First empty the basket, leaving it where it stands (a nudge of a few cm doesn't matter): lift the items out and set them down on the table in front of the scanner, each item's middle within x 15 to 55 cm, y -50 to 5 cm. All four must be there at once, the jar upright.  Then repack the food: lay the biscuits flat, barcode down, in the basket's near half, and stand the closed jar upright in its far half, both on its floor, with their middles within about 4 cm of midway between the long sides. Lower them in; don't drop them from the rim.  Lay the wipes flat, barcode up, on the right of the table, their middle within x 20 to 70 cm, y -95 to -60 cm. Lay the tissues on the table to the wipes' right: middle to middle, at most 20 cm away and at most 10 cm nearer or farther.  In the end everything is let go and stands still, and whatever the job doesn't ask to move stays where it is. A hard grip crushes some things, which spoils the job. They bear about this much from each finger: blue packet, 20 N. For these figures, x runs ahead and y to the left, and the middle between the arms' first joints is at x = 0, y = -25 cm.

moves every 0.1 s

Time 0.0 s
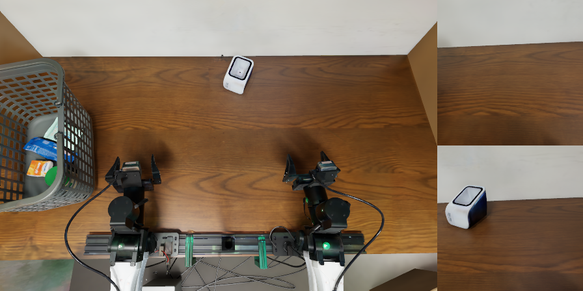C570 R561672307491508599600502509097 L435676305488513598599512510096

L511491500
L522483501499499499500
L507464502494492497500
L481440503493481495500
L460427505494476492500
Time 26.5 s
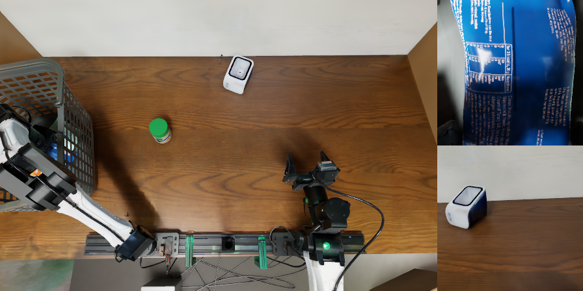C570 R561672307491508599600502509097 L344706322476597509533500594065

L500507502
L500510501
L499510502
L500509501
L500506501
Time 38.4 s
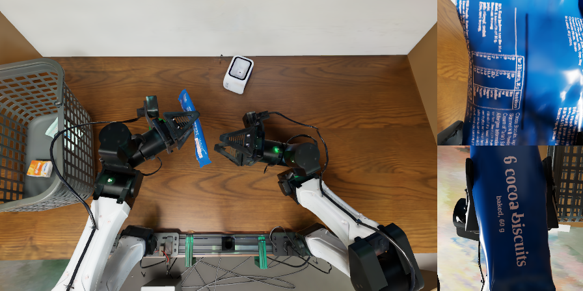C570 R495638302402484511485598509083 L484635317582508557516402491057

R474497508
R479496509501504501500
R485497507501503500500
R487499507
R489499505
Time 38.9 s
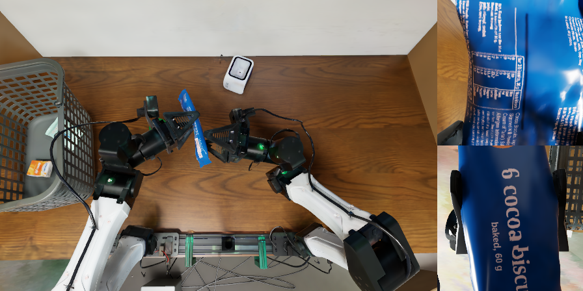C570 R487636304402483513484598511083 L484635317582508557516402490057

R490499504
R491500503
R492500503
R492500503
R491500503
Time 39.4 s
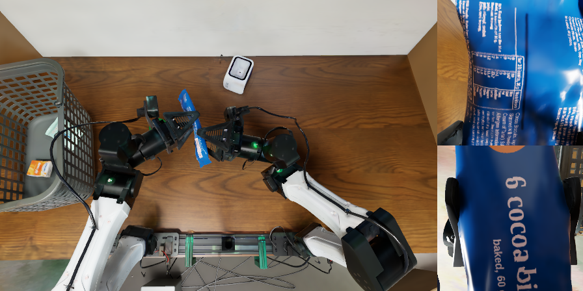C570 R484635305402483513484598511083 L484635317582508557516402490057

R494501502
R497502502
R499503502499501500495
R499503501499501500495
R499503501499501500494
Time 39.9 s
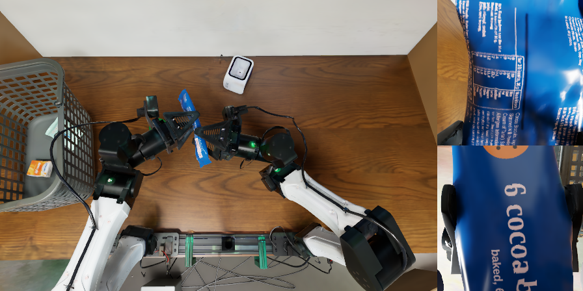C570 R483635306402483514484598511078 L484635317582508557516402490057

R499502500499500500494
R499503500499500499494
R499502500499500499494
R500502500499500500494
R500501499500500500494
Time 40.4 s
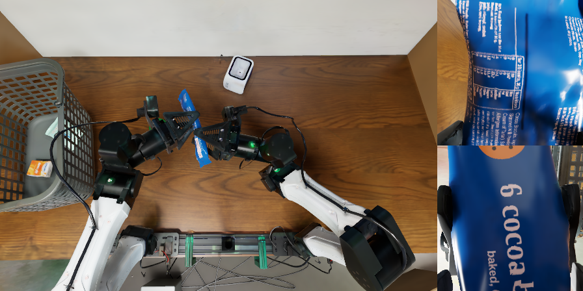C570 R483635306402483514485598510067 L484635317582508557516402490057

R500501500500500500494
R500501499500500500494
R500501499500500500494
R500500499500500500494
R500500499500500500494
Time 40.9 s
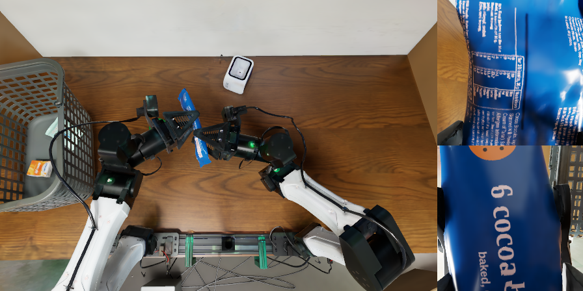C570 R482636306402483514485598510057 L484634317582507557516402490057

R501500499500500500494 L500503501
L500503501
L500503501
L500503501
R501500499500500500507 L500503501
L500503501
L500503501
L500503501
L500502501
L500502500
L500502500
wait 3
L500501500500500500522
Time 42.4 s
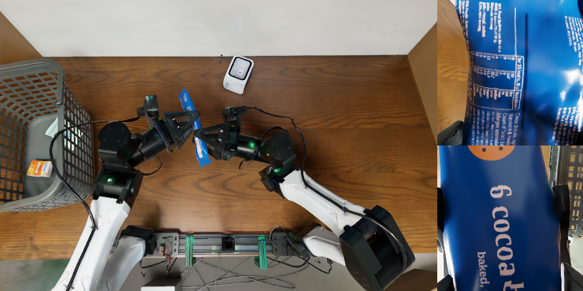C570 R483636306402483515485598510056 L484634317582507557516402490062

L500501500500500500522
L500501500500500500512
hold
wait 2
R508502503 L491501494
R516503506 L482500488
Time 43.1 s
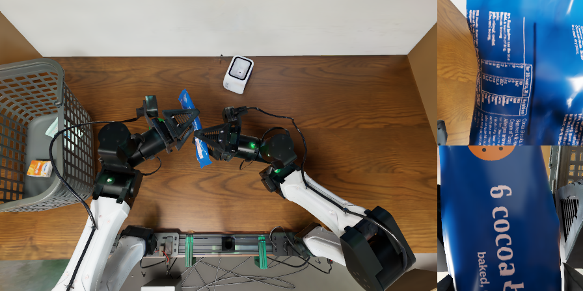C570 R483636306402483514485598511056 L482635317581508558516402491079

R525506510500499499500 L471498482500498501500
R530508512499500498500 L466493477501499501500
R526509509499499497500 L472492479502501502500
R517521507500499492500 L473492491500497504500
R510531508502500487500 L471490501499492507500
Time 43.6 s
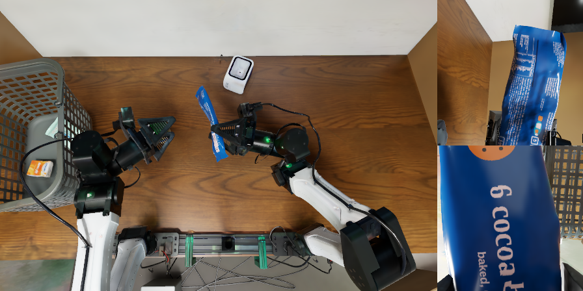C570 R493642311402490516491599508056 L468638313575516564518402503079

R506526506503501489500 L478482504503493507500
R502525506508502488500 L476479510504490510500
R499530507509503485500 L470483516500486511500
R497534509510504482500 L461483522498482514500
R495529512514505482500 L457483524498480516500
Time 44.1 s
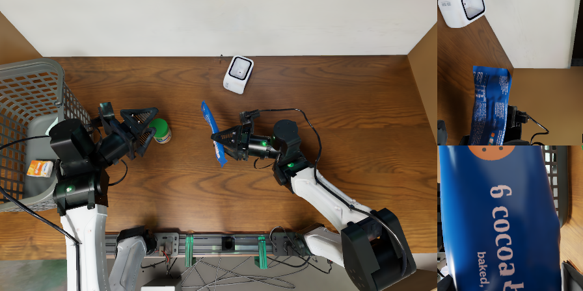C570 R494660312403513518514599503056 L456636318561530573527405516079

R495512513515504489500 L469484517501486513500
R494508515515503489500 L467485515501486513500
R493516516512504486500 L462486515497485513500
R493514514509503488500 L468486513498488512500
R493516516509503487500 L465486514498488513500
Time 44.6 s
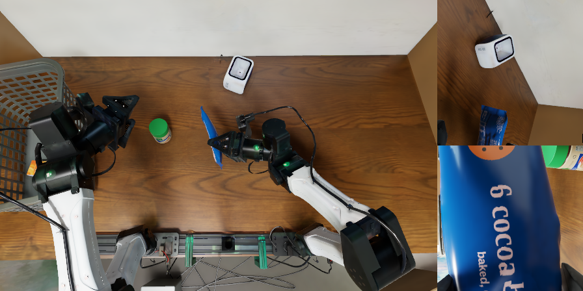C570 R492668313407528522531594512056 L444635323543544579536411530079

R493518517509503485500 L461486512497487514500
R493516516508503487500 L464486512498489512500
R494516516508503487500 L462486511497489513518
R494517516507503486500 L459487509495489514518
R494516515507503487500 L460486509496489513509
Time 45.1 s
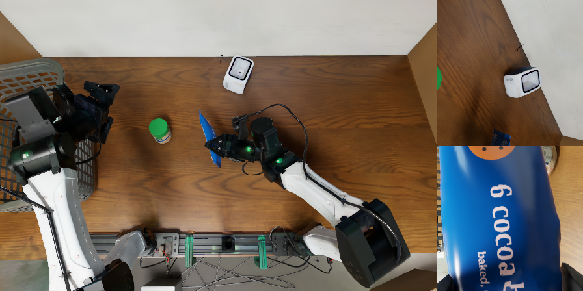C570 R491678315414544526549586514056 L430634328525557578541420544096

R494516516507502487500 L457487508496490514500
R495517516506503486500 L455488507494490514500
R495517516506503486500 L453488507494490514500
R495517515506502486500 L452489506493492514500
R495517515506502487500 L451490504493492513500
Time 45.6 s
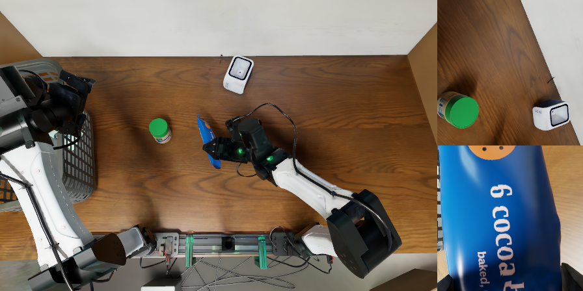C570 R490686316424558528563575517056 L413633330508569572545433559096

R495517515506502487500 L449491505493493514500
R495512513505502490500 L463492503495495511500
R496512514504502489500 L463496502495496510500
R495513514504503488500 L460498500494497509500
R494516514504503487500 L453501501493496510500
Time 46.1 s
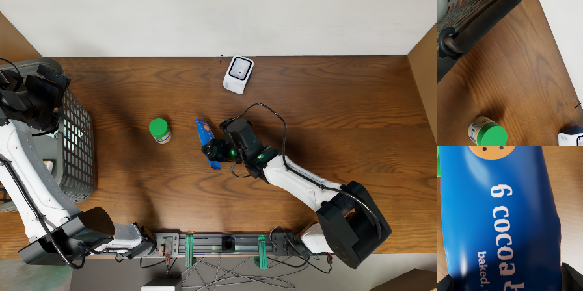C570 R489693317434568531574564518056 L397634332496576564547444569096

R496512512504502490500 L464500501494497508500
R496512513504502490500 L467504501494498508500
R496512513504502488500 L464506500494499507500
R494515512504502487500 L458510500492498507500
R495511512504502490500 L466509500494499506500
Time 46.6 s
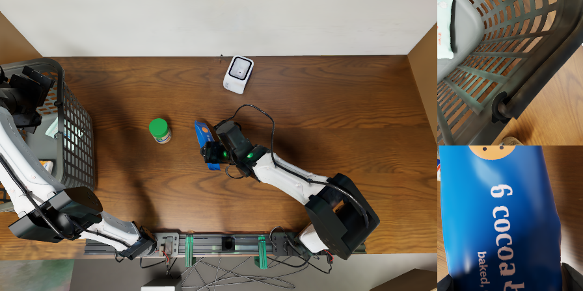C570 R488699318444576533583553519056 L383640333490583555547455576096

R496511512504503490500 L468511500494500506500
R496512512504503488500 L467511498494500506500
R495515512504503487500 L462515499493499506500
R496512512504502489500 L470513498494499504500
R496512512504503489500 L471516498494500504500
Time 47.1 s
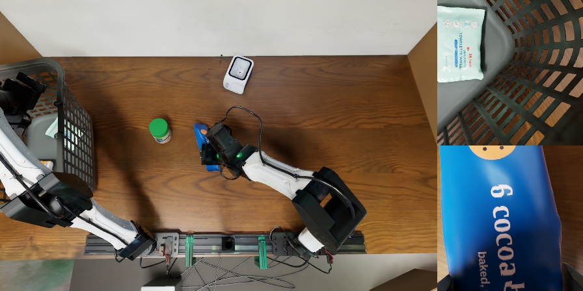C570 R487704319456583535590540518056 L371648333487587547549465580096

R496512512505503488500 L469517498494501505500
R494514511505502487500 L465522498493501506500
R496512510504502489500 L472517499494500505500
R495506509504503489500 L472518499495500505500
R492501507505503488500 L469517499495501506500
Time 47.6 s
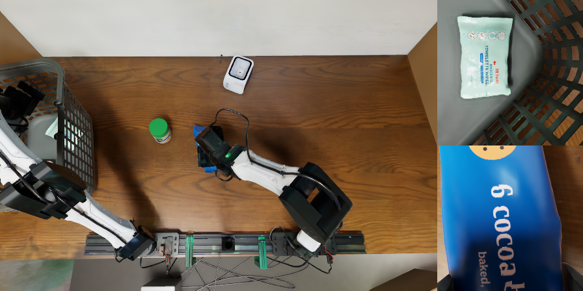C570 R486709319469588537595526519056 L362658333485591538550473582096

R488499507506504488500 L464523498494501506500
R491500508505504491500 L471519498495501505500
R492497506505505490500 L474522500495501505500
R491494503505506488500 L476523502495502507500
R486491501507506488500 L475532501493503506500
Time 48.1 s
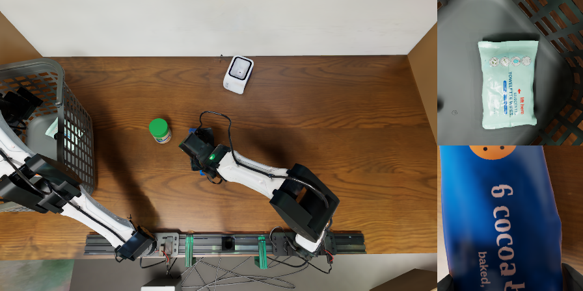C570 R483707316482590539597510520056 L352667334480592534554482582096

R488493505507506492500 L482530497492502503500
R493505507507506494500 L497534500491502503500
R496515508506506495500 L508533505492502505500
R496521505504505495500 L515531506491502505500
R496519504504504496500 L518515507494502506500
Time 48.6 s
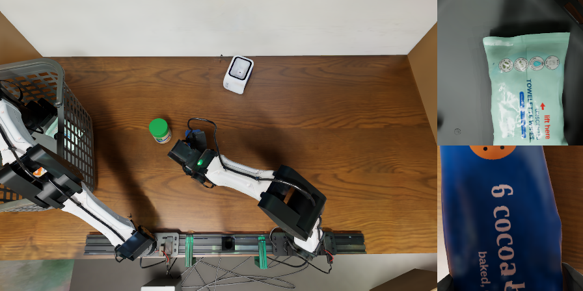C570 R480710315489589544598502519056 L353686336480595523558493581096

R497514505503504497500 L509505506498501507500
R499512506503504498500 L503501502499499506500
R500511506503504498500 L500497501500498505500
R500511506502503498500 L499496501501498505500
R501512504502503498500 L501496503502498504500
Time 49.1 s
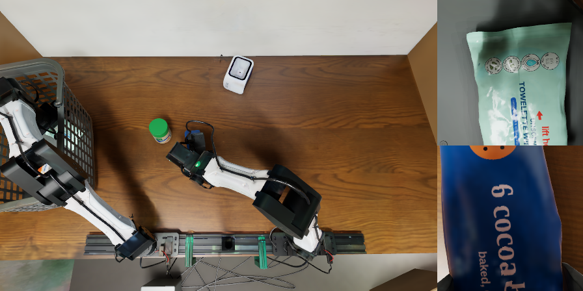C570 R479711316490589545598502518056 L355693337477595520560498580096

R501512504501503498500 L502496502501498503500
R502513503501503498500 L501493503502498503500
R503514503501503497500 L500494503502498504500
R504514502501503497500 L501496503501499503500
R504514502501503497500 L502495502501499503500
